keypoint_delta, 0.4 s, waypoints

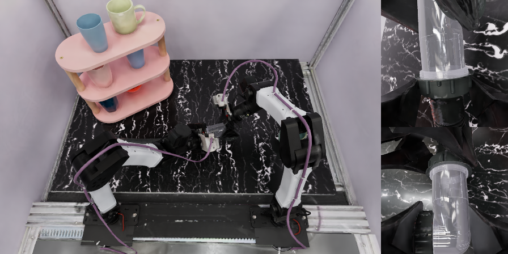R 96 841 470, -78 60 -17, -10 15 98, 64. L 34 875 473, 76 39 52, 21 62 -76, 66. Camera 953, -2 87 50, 100 3 0

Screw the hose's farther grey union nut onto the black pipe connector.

R504496495494500535505495453 L497495501501490510506488494
